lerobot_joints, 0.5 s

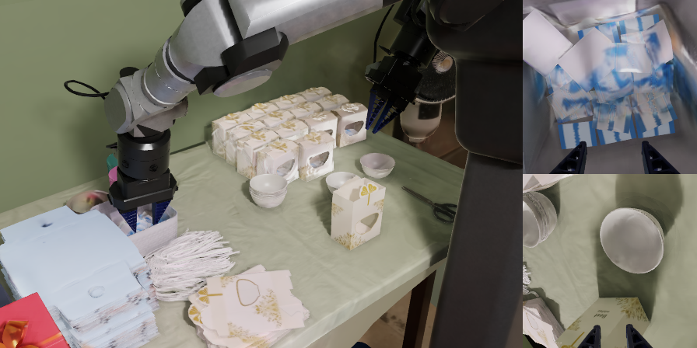R joints -34 -53 48 -107 -77 54 -24, 301 -61 157, 8 57 -81, -38 -74 -56, 19. L joints -47 61 -70 -55 90 37 95, 429 432 56, 28 -3 -96, -16 -99 -2, 38. Camera -418 836 707, 67 -55 -51, -64 -77 0
{"right_j1.pos": -34.5, "right_j2.pos": -53.0, "right_j3.pos": 48.0, "right_j4.pos": -107.2, "right_j5.pos": -77.1, "right_j6.pos": 53.7, "right_j7.pos": -24.1, "right_grip.pos": 18, "left_j1.pos": -47.5, "left_j2.pos": 60.9, "left_j3.pos": -70.0, "left_j4.pos": -55.2, "left_j5.pos": 90.1, "left_j6.pos": 37.4, "left_j7.pos": 95.1, "left_grip.pos": 37}

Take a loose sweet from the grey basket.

{"right_j1.pos": -34.5, "right_j2.pos": -53.0, "right_j3.pos": 48.0, "right_j4.pos": -107.2, "right_j5.pos": -77.1, "right_j6.pos": 53.7, "right_j7.pos": -24.1, "right_grip.pos": 19, "left_j1.pos": -47.5, "left_j2.pos": 56.9, "left_j3.pos": -69.1, "left_j4.pos": -48.8, "left_j5.pos": 91.4, "left_j6.pos": 38.2, "left_j7.pos": 98.7, "left_grip.pos": 36}
